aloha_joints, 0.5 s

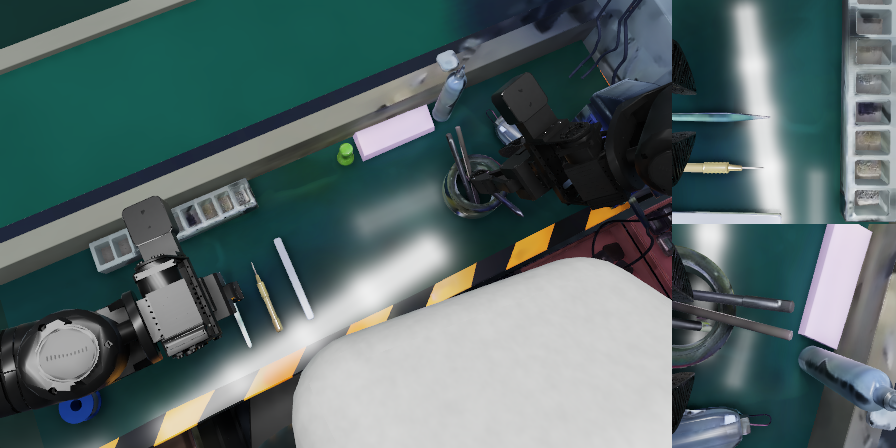R joints -86 -65 107 -120 -101 42 -33, 410 -213 84, 37 14 -92, 57 -82 11, 52. L joints -79 81 -118 -152 135 -11 74, 220 230 102, 13 5 -99, 35 -94 0, 26. Camera 148 58 846, 23 -2 -97, -7 -100 0
[-1.374, 1.419, -2.057, -2.644, 2.351, -0.193, 1.292, 0.28, -1.507, -1.126, 1.865, -2.094, -1.759, 0.738, -0.581, 0.56]

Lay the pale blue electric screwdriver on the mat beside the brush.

[-1.374, 1.419, -2.057, -2.644, 2.351, -0.192, 1.292, 0.29, -1.845, -0.968, 2.129, -1.855, -1.905, 1.115, -0.537, 0.56]
